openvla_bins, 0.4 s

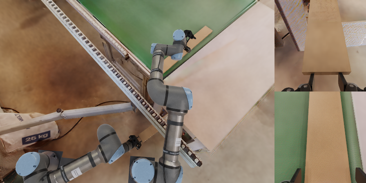R 388 -360 1398, 37 5 93, 68 67 -30, 87. L 20 444 1548, 54 -6 84, 58 75 -33, 43. Camera 1606, 0 -41 -91

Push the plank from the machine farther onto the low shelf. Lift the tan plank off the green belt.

134 129 142 128 128 128 255 184 92 144 128 128 128 128
